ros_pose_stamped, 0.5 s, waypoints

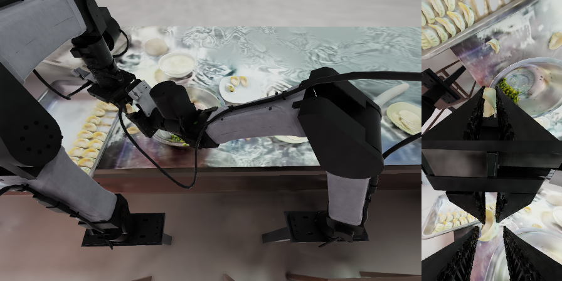R 286 260 164, 46 84 -27, 88 -48 0, 42. L 299 286 169, -1 1 -100, 88 -48 -1, 19. Camera -59 51 541, 54 -2 -84, -2 -100 1
right_pose: {position: {x: 0.2859, y: 0.2603, z: 0.1641}, orientation: {x: -0.685, y: -0.408, z: -0.520, w: 0.306}}
right_gripper: {position: 0.0424}
left_pose: {position: {x: 0.2989, y: 0.2864, z: 0.1688}, orientation: {x: -0.860, y: -0.510, z: 0.002, w: 0.004}}
left_gripper: {position: 0.0193}

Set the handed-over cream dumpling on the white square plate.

right_pose: {position: {x: 0.2858, y: 0.2603, z: 0.1639}, orientation: {x: -0.685, y: -0.409, z: -0.520, w: 0.306}}
right_gripper: {position: 0.0358}
left_gripper: {position: 0.0186}
